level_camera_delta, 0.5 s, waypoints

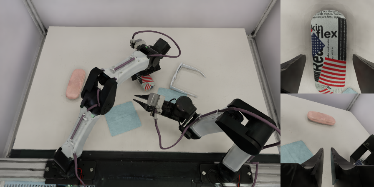R -22 783 422, -94 -8 34, 34 -41 84, 12. L 0 895 622, -28 81 52, 89 2 45, 85. Camera 938, -1 87 49, 100 1 0

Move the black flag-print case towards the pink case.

R499502499499500500499 L498511500505497503501
